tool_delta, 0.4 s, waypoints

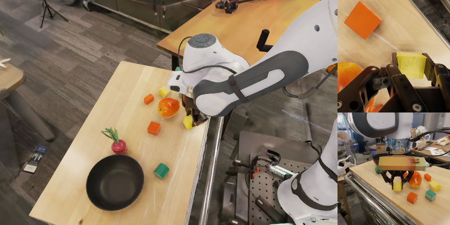R 85 690 465, 1 100 -1, 47 -1 -88, 39. Camera 722, 0 81 59, 100 0 0

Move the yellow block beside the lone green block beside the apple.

R505502509501500497461
